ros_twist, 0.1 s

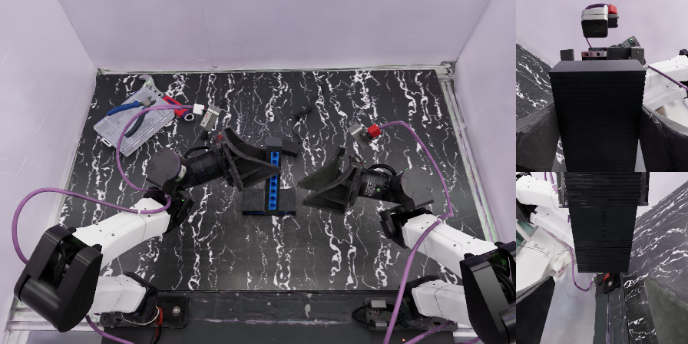R 191 -60 256, 11 98 17, 75 3 -66, 86. L 229 10 300, 25 -93 25, -76 -3 65, 65. Camera -171 13 959, 50 3 -87, 1 -100 -3

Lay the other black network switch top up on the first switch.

right_twist: {linear: {x: -0.003, y: -0.002, z: 0.004}, angular: {x: 0.04, y: -0.01, z: 0.01}}
right_gripper: {position: 0.086}
left_twist: {linear: {x: 0.003, y: -0.001, z: -0.001}, angular: {x: 0.00, y: 0.00, z: 0.00}}
left_gripper: {position: 0.024}
